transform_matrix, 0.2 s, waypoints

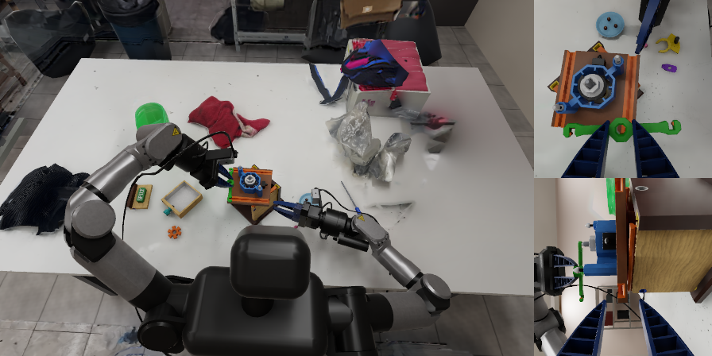R 359 -39 132, 29 96 0, 0 0 -100, 35. L 387 120 237, 5 -56 -83, -100 -8 0, 23. Camera -130 -32 1051, 55 3 -83, 5 -100 0
right matrix: 0.956 -0.003 0.294 0.359 -0.294 -0.001 0.956 -0.039 -0.003 -1.000 -0.002 0.132; gripper: 0.035
left matrix: 0.068 -0.997 0.049 0.387 -0.824 -0.083 -0.560 0.120 0.562 -0.002 -0.827 0.237; gripper: 0.023

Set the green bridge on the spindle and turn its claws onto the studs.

right matrix: 0.956 -0.003 0.295 0.359 -0.295 -0.001 0.956 -0.039 -0.003 -1.000 -0.002 0.132
left matrix: 0.096 -0.993 0.069 0.397 -0.821 -0.118 -0.558 0.109 0.562 -0.003 -0.827 0.244; gripper: 0.000
